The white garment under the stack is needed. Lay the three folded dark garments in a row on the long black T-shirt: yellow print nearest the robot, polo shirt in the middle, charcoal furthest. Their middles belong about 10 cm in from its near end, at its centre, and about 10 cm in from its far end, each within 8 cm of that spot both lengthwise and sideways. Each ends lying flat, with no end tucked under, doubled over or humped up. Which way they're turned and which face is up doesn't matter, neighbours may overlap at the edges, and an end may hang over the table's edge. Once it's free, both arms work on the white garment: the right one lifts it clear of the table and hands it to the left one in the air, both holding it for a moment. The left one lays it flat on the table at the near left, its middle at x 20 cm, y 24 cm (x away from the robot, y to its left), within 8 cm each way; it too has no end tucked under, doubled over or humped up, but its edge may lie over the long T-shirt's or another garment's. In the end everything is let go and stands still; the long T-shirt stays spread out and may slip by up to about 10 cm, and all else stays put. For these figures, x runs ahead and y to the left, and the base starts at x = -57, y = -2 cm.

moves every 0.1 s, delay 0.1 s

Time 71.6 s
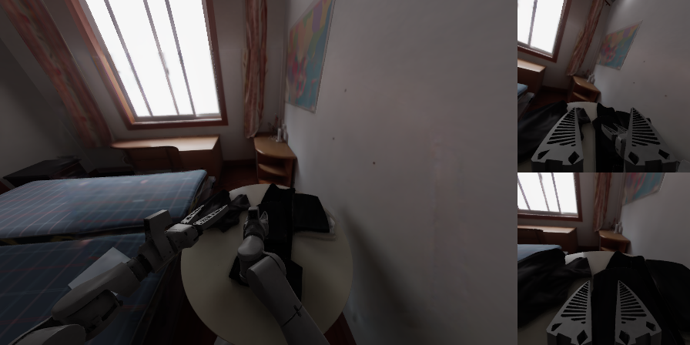C533 R496646381504546589600492500059e536605232 L456603350545514588585462463119e417584190 E500533

R498494501
R498499500
R498500500
R498500500
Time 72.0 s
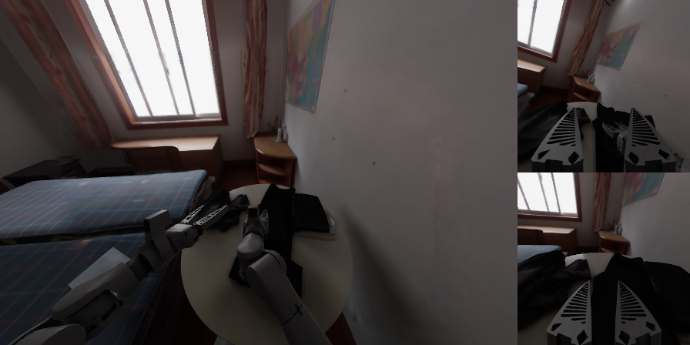C533 R496644381504546589600492500059e536605233 L456603350545514588585462463119e417584190 E500533

R498501500
R498501500
hold
hold
hold
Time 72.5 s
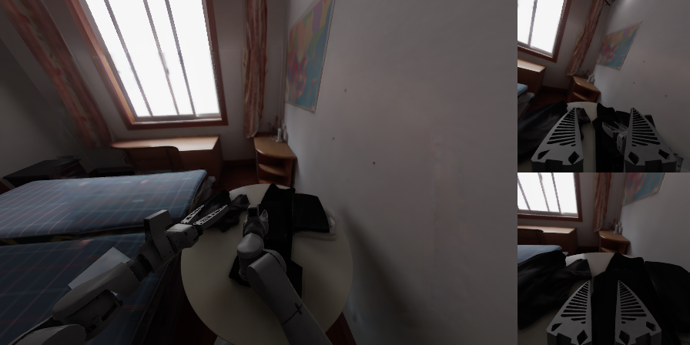C533 R495644381504546589600492500059e537605233 L456603350545514588585462463119e417584190 E500533

R510501506e502501501
R539504520500503501500e504502504
R578507534501506500500e507504508
R603509535501507499500e510504509
R611509527500507499500e512505508
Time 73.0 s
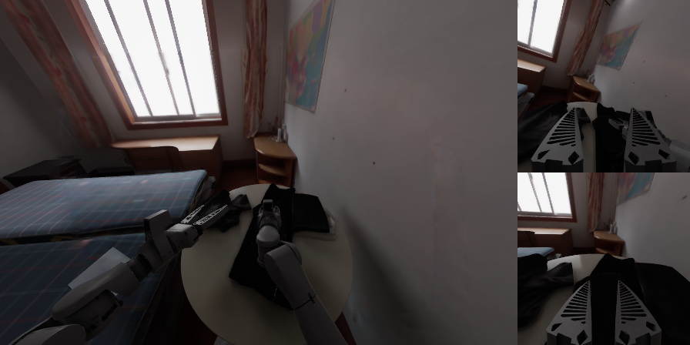C533 R516646391507545589600493495059e538606236 L456603350545514588585462463119e417584190 E500533

R599507516499506499500e511504507
R566504506499504499500e507503504
R528502500e503501500
R507502499
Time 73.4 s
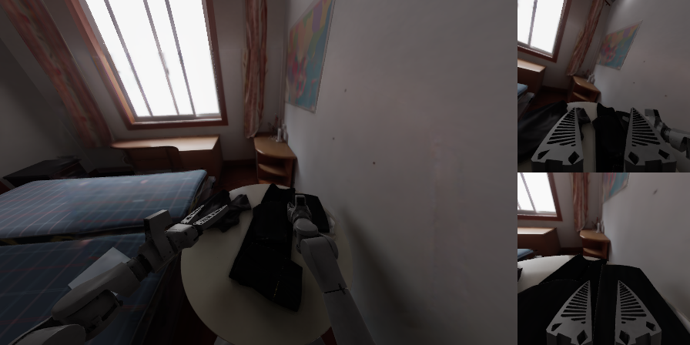C533 R549647398514546588599493488059e542608239 L456603350545514588585462463119e417584190 E500533

R503502499
R503502499
R503502499
R503502499
R503502499
R502502499
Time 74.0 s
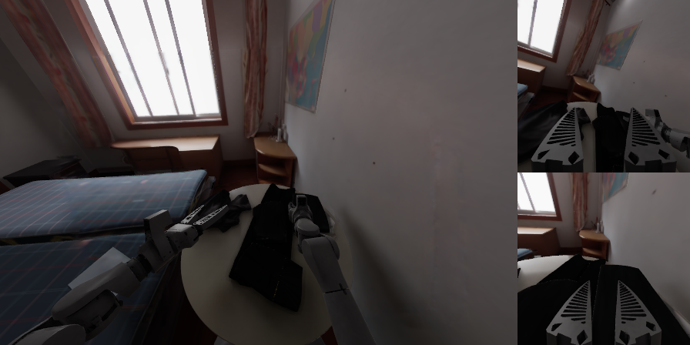C533 R550647398514546588599493488059e542608238 L456603350545514588585462463119e417584190 E500533

hold
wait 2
R500504499
R500506499
R500506500
